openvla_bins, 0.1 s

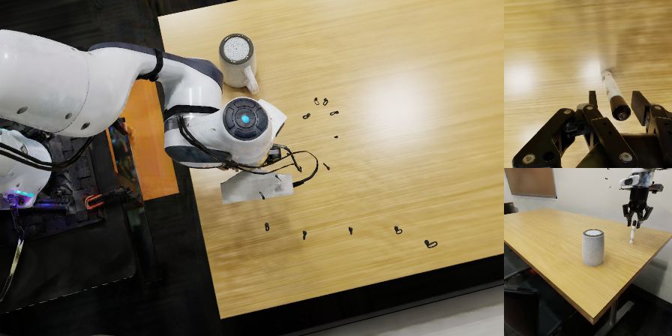R -10 -6 1126, 0 21 98, -99 13 -2, 45. Camera 1193, 0 -21 -98

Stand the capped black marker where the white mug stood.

128 125 115 128 128 128 128
